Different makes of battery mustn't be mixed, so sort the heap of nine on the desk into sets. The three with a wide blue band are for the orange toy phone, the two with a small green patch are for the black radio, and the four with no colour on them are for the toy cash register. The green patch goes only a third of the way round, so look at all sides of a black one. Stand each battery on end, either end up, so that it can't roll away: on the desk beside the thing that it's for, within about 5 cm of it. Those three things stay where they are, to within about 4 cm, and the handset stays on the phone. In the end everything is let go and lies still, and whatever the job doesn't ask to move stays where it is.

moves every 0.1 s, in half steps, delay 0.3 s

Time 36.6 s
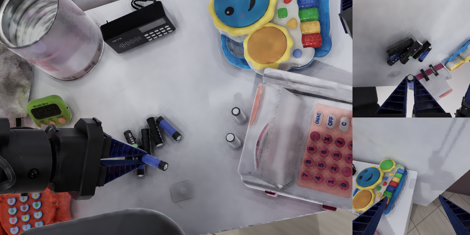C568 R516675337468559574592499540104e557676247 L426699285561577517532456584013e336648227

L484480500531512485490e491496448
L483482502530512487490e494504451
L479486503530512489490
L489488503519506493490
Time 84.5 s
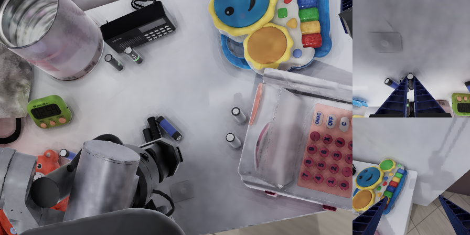C568 R516675337468559574592499540104e557676247 L425711289491594533404500473013e377612267

L500492500
L500482500
L506470500495488488490
L510464501490476477490
L515462504489472472490
L520466501489472472490
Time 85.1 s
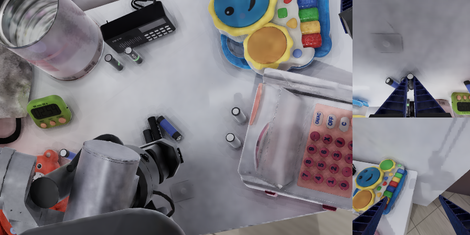C568 R516675337468559574592499540104e557676247 L426710288492595531404501472013e376611267

L525470500487474472490
L525472500487474472490
L525472500487474472490
L525474498487474472490
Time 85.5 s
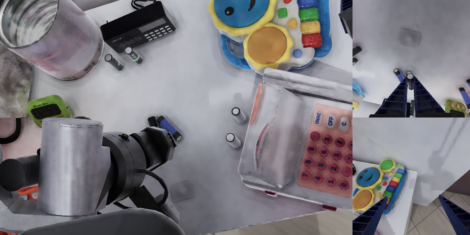C568 R516675337468559574592499540104e557676247 L430704287505598522412514455013e368609262

L514484502492482483490
L501494504497494495490
L499496504
L499496504
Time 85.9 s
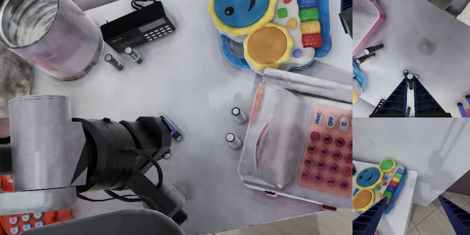C568 R516675337468559574592499540104e557676247 L435699286520597514425524439013e363610259

L499496504
L498498501
hold
hold
